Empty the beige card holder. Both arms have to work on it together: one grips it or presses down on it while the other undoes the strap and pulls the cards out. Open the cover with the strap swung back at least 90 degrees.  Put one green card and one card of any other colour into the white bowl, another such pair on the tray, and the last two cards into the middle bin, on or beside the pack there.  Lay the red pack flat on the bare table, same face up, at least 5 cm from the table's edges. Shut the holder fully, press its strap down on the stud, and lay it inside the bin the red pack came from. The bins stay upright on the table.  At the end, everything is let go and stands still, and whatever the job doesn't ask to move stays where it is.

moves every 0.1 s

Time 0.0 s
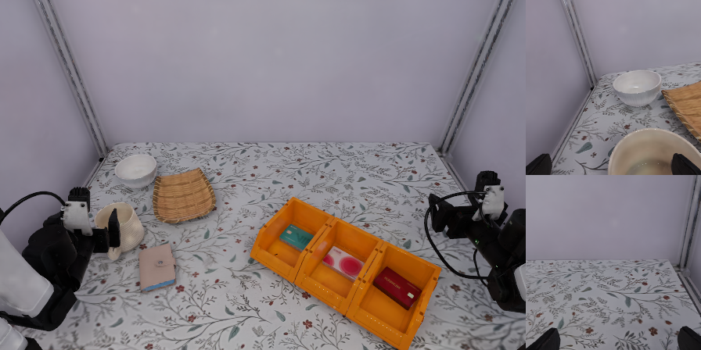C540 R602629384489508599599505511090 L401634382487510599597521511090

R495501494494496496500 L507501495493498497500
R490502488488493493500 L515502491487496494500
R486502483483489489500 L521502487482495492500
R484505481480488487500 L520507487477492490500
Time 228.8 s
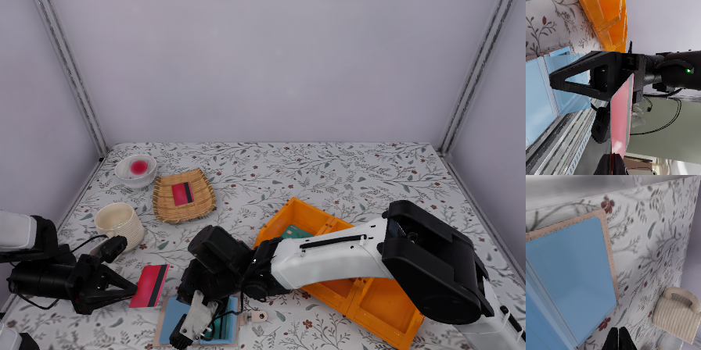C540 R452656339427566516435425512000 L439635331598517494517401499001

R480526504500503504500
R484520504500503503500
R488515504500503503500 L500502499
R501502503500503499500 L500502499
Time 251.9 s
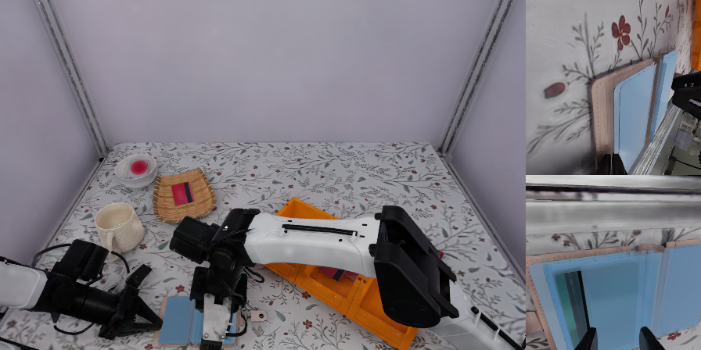C540 R469660334472596502404472500032 L445663329581559498559419499000

R510506500500500495500 L498503497
R510506499500500495500 L498503497
R509506499500500495500 L498503497
R508506500500500496500 L498503497
R508506500499500496500 L498503497
R508506500499500496500 L498503498
R508506500499500496500 L498503498
R508505499499500496500 L498503498
R508505499499500496500 L498503498
R508506499499500496500 L498503498
R508503500499500496500 L498503498
R508501500499500496500 L498503498
R508499500499500496500 L499502498
R508497500499500496500 L499502498
R508497499499500496500 L499502498
R502495501 L499502498
R499496502 L499502498
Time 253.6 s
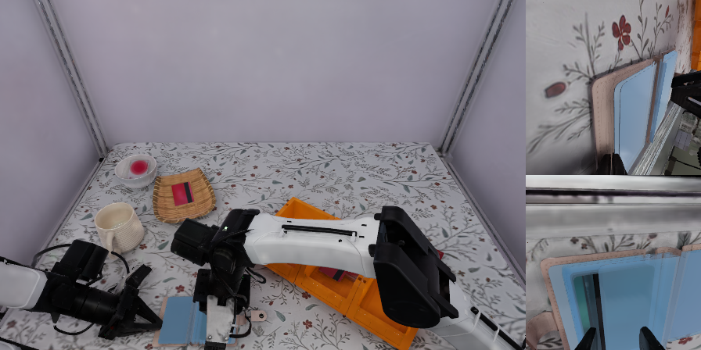C540 R472661334476597501403476500032 L445663329581559498559419499000

R499497502 L499502498
R499499502 L499502498
R500501502 L499502498
L499502498
L499502498
L499502498
L499502498
L499502498
L499502498
L499502498
L499502498
L499502498
L499502498
L499502498
L499502498
R500501501500500500495 L499502498
R499501501500500500495 L499502498
R498501501500500500490 L499502498
R496500501500500501491 L499502498
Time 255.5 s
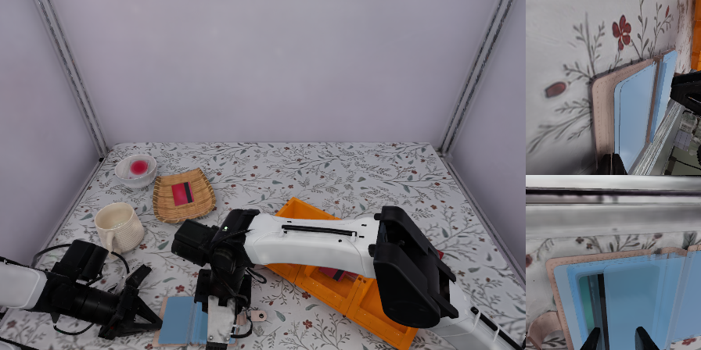C540 R473661334478597501403478500023 L445663329581559498559419499000

R495499501500500502490 L499502498
R492498502500500502493 L499502498
R492498501 L499502498
R491497501500500503500 L499502498
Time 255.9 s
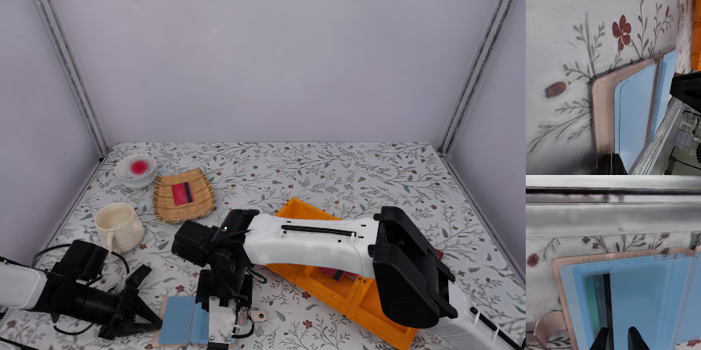C540 R473662334479598502402479500014 L445663329581559498559419499000

R491497501500500504500 L499502498
R491497501500500504500 L499502498
R491497502500500503500 L499502498
R491497502500500503500 L499502498
R492497502500500503500 L499502498
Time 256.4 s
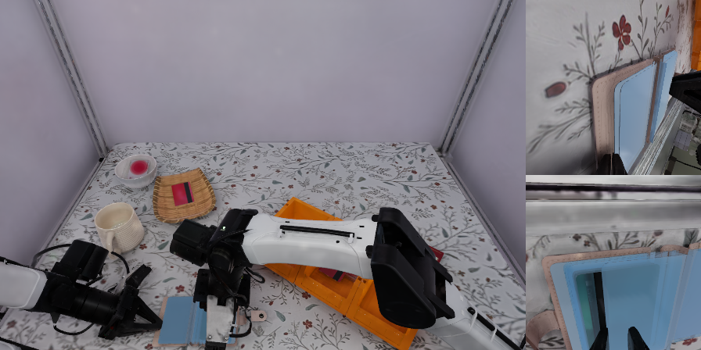C540 R472662334478598502402478500014 L445663329581559498559419499000

R496498500 L499502498
R497498500 L499502498
R497498500 L499502498
R497498500 L499502498
R497498500 L499502498
R496495500 L499502498
R496493500 L499502498
R496490500 L499502498
R495488500500500504500 L499502498
R494484500500500505500 L499502498
R494481500500500507500 L499501498
R492478500500500509500 L499502498
R491475500500500512500 L499502498
